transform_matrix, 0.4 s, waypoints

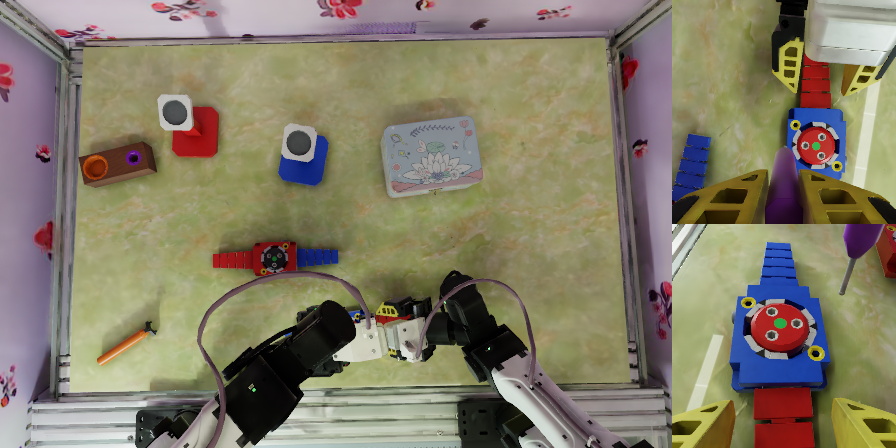R 184 -66 41, -4 84 -55, 99 11 9, 47. L 204 8 152, 13 -47 -88, -98 -17 -5, 13. Camera 307 20 862, 9 0 -100, -2 -100 0
right matrix: -0.131 0.991 -0.042 0.184 0.537 0.107 0.837 -0.066 0.833 0.087 -0.546 0.041; gripper: 0.047
left matrix: 0.123 -0.984 0.126 0.204 -0.869 -0.168 -0.465 0.008 0.479 -0.052 -0.876 0.152; gripper: 0.013

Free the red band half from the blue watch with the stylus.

right matrix: -0.131 0.990 -0.042 0.184 0.537 0.106 0.837 -0.066 0.834 0.087 -0.546 0.041; gripper: 0.046
left matrix: 0.095 -0.990 0.102 0.197 -0.868 -0.132 -0.478 -0.002 0.487 -0.043 -0.872 0.136; gripper: 0.000
